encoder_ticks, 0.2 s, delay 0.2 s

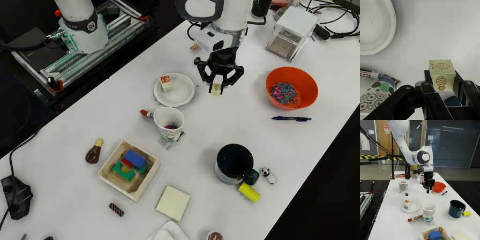R joints 8 16 6 -127 -28 145 94, 556 99 122, 13 -23 -97, 84 55 -2, 30. Camera 783 -306 764, -32 34 -88, 73 68 -1
2139,2226,2112,598,1726,3694,3121,30

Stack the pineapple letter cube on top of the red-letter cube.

2173,2110,2097,472,1756,3615,3464,0
